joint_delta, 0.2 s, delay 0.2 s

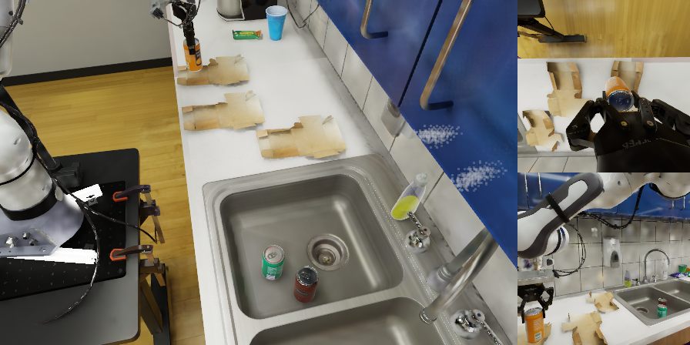R joints 41 33 13 -94 -9 126 54, 425 538 159, 1 0 -100, -1 100 0, 58. Camera 407 -573 789, 14 62 -77, 97 -22 0

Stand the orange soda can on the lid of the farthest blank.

R533575493595491480538460
